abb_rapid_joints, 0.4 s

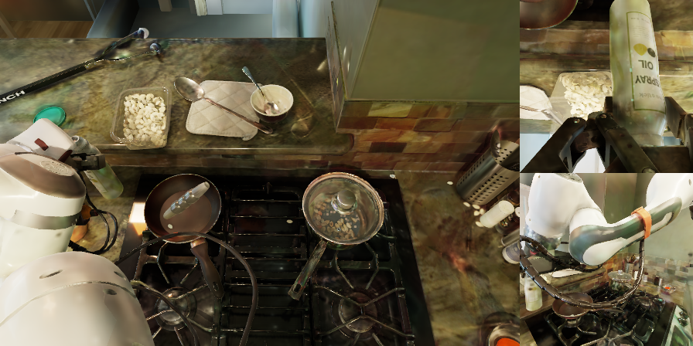R joints 6 13 34 -104 -50 140 65, 622 400 295, 66 3 -75, -6 100 -2, 51. Camera 230 0 875, 54 4 -84, 6 -100 -1
MoveAbsJ [5.9,12.7,34.1,-104.0,-50.2,140.2,65.4], vmax, fine, tool0;
g_MoveTo 51.4;

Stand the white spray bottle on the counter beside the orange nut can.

MoveAbsJ [19.3,34.4,28.9,-85.5,-64.3,134.8,78.0], vmax, fine, tool0;
g_MoveTo 11.8;
